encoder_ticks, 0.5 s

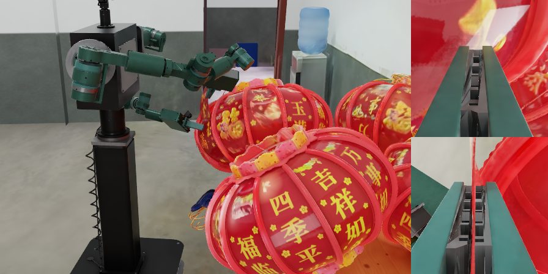R joints -14 99 34 -40 92 82 -43, 334 140 431, -36 57 -74, 93 27 -25, 3. L joints 101 97 -35 -106 -97 -51 76, 304 91 301, 94 -32 -10, -20 -78 59, 0. Camera 520 -1777 943, -10 93 -34, 99 10 0
1893,3174,2440,1587,3092,2983,1561,3,3194,3151,1648,848,949,1467,2916,0

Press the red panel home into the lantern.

1894,3175,2441,1594,3093,2986,1559,0,3175,3131,1649,842,924,1458,2918,0
